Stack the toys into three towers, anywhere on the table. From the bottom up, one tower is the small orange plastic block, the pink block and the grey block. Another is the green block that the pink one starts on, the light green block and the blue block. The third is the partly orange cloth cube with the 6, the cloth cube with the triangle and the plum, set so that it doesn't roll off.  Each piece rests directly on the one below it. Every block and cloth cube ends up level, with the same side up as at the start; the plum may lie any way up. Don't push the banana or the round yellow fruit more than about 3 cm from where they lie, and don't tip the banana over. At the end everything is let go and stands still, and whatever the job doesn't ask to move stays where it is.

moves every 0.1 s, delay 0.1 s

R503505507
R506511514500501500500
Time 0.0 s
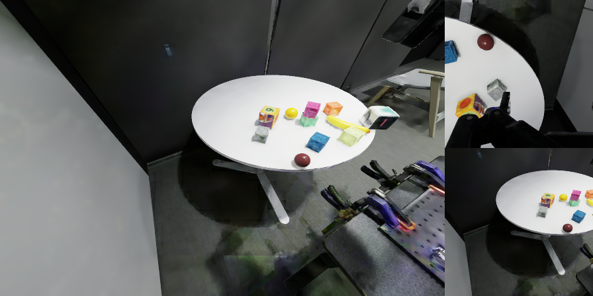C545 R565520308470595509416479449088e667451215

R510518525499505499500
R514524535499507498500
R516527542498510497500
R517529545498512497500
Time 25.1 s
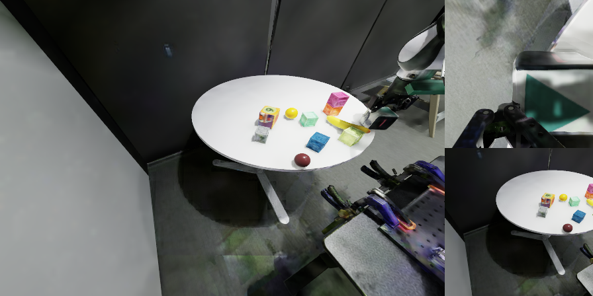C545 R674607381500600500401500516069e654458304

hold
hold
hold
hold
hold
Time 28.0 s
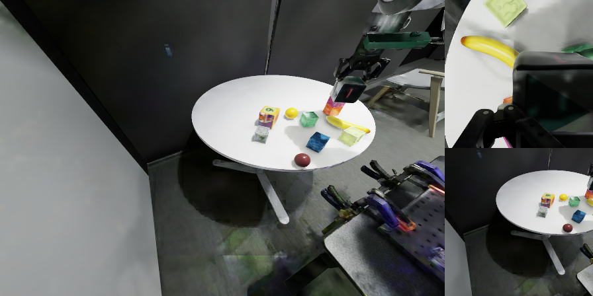C545 R624573387499600500404499529069e639446286

R457504509500507498490
R456504510500507498490
R455504510500507498490
R455504510500507499490
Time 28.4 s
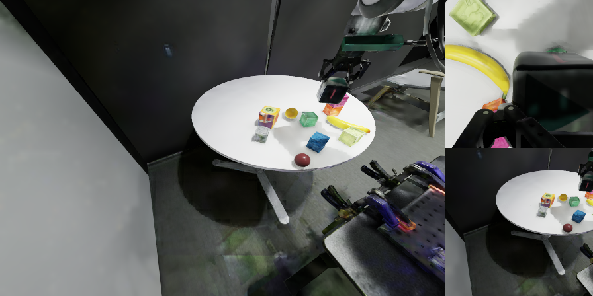C545 R610573389499600500406499533069e636447289

R455503511500507499490
R455503511500507498490
R455503511500507498490
R454504511500507498490
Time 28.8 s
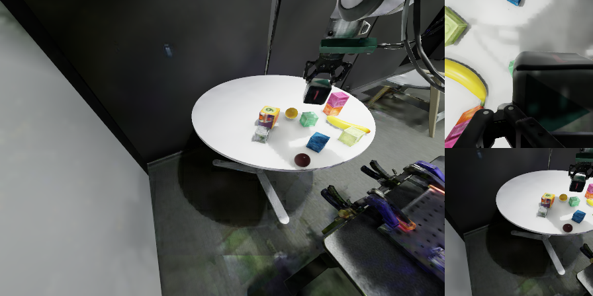C545 R596573390499600500407499537069e632450292

R454504511500507499490
R454504512500507499490
R454504512500507499490
R454504513500507498490
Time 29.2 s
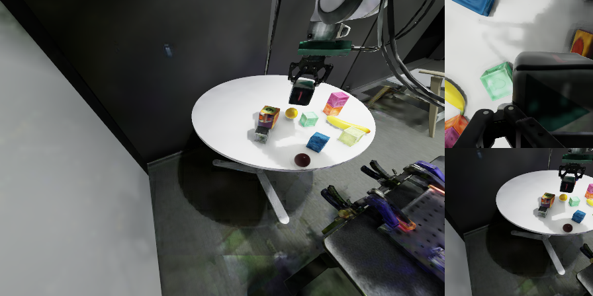C545 R582574392498600499409499541069e627453296

R454505513500507498490
R455506512501507498490
R459507512501506498490
R467506511501506499490
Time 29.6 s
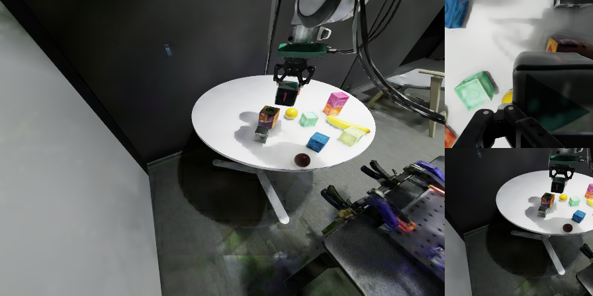C545 R568575394499600499411499545069e622457300

R473507510500505499490
R479507510500504499490
R483507509500504499490
R485507508501504499490
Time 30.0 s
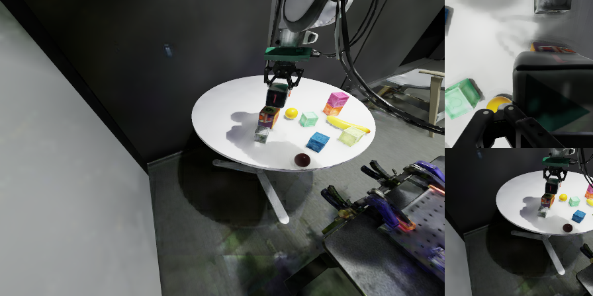C545 R559577395499600499412499547069e618461303

R487506506501503498490
R490504505501503498490
R492505504501503498490
R494506504501503499490
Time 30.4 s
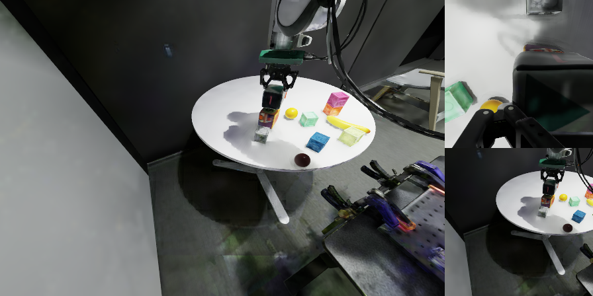C545 R556578396499600499412499547069e616463304

R495508504501503499490
R496508505
R496506505
R496504505
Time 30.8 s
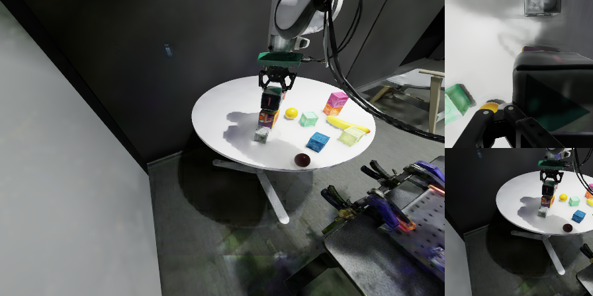C545 R556580396499600499412500548069e615464305

R497502505501503499490
R497501505501502499490
R498501504
R499501502
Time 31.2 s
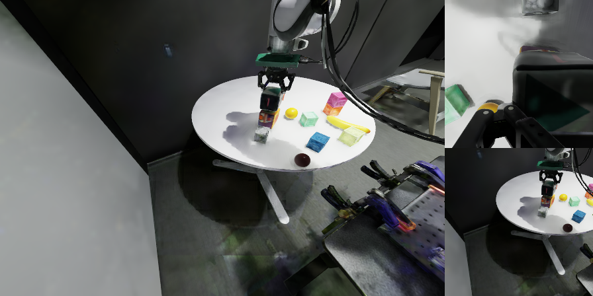C545 R555581397500600499413500549069e615465305

hold
hold
hold
hold
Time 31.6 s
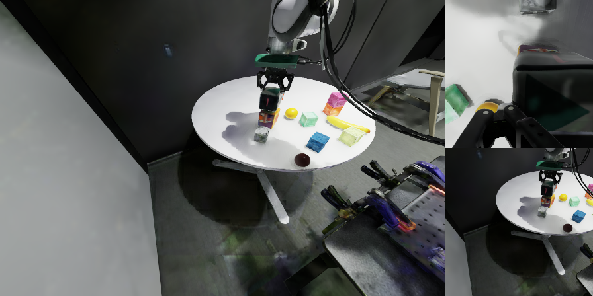C545 R555581397500600500413500549069e614466306

R502503502501500500490
R502507505
R503511506
R503513507
R502511507
R501510507
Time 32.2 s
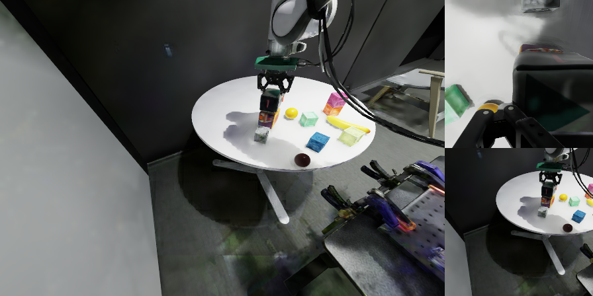C545 R555583397501600499413501549069e614467307

R501509507
R500508507
R500507506
R500506506
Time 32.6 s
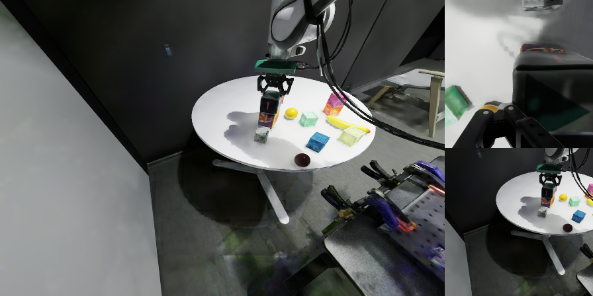C545 R556586398501600499413502550069e614468308

R500505506
R500505505
R500504505
R500504505
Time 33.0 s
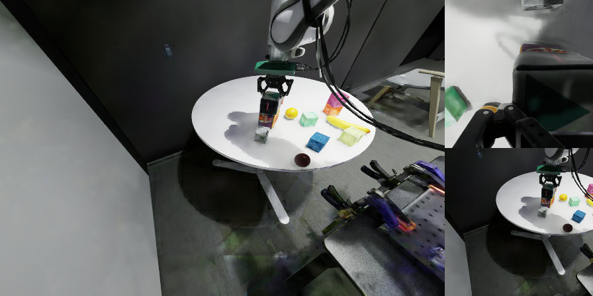C545 R556587398501600499413502550069e613469308

R500504505
R500503505
R500503505502500502520
R500503505502500502520
R501503504502500501520
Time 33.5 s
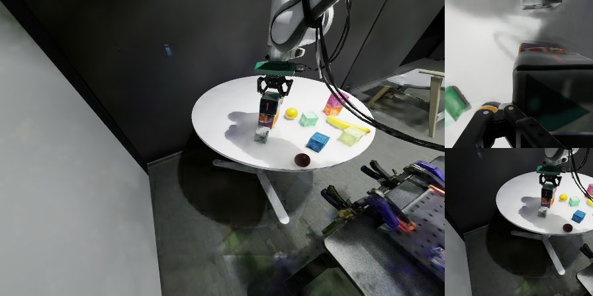C545 R555587399501600499413501550072e613469308

R501502501501500501512
hold
R501500498
R501499497
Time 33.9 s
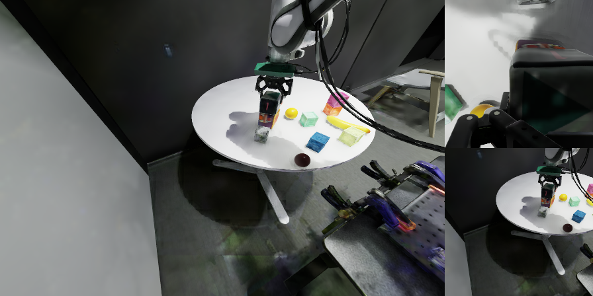C545 R555588400500600501413499550089e613470309

R501499497
R501498497
R501498498
R501497498
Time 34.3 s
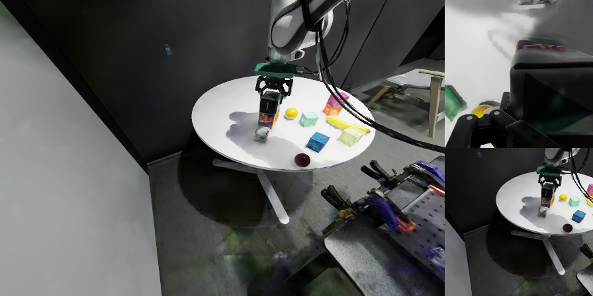C545 R556588400500600501413499550089e613469309

R501497498
R501497498
R501498498
hold
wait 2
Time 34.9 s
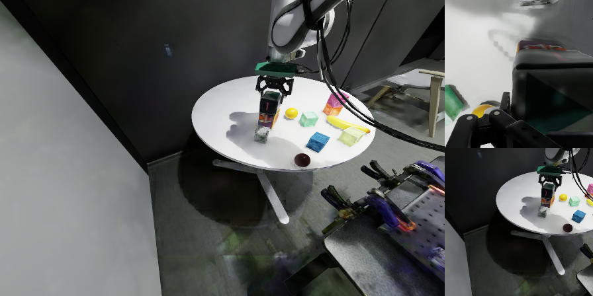C545 R556588399500600501413499550089e614469308

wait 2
R500492499499500500500
R502484497498500499500
R502468495
R502455493
